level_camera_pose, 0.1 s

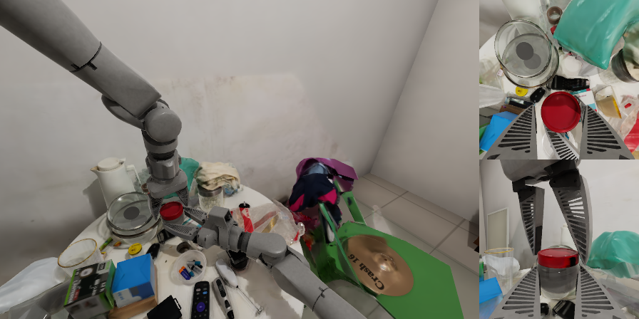R -220 491 464, -93 0 37, 37 0 93, 69. L -225 450 463, -16 97 20, 79 0 61, 90. Base. Camera 642, 0 50 87, 100 1 0
R445623366407500537537500593069 L444613366484597520579500561090 B500500500

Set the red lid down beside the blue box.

R445623366407500537537500593028 L444612366493599509580501560091
